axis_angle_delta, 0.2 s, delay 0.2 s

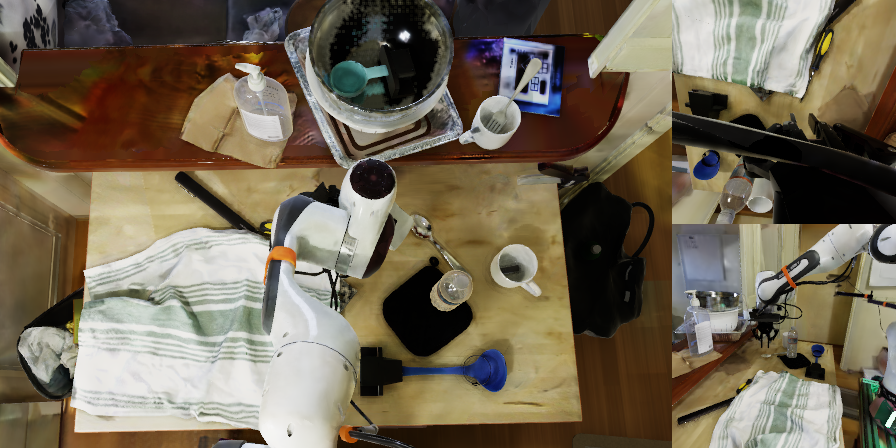R 584 -19 158, -3 6 -100, 95 32 -1, 30. Camera 283 -32 1445, 24 4 -97, 14 -99 0

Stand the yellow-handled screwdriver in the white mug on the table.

position: -0.2 6.1 -5.2; rotation: 0.81 0.19 -0.56 19.9; gripper: 2.9
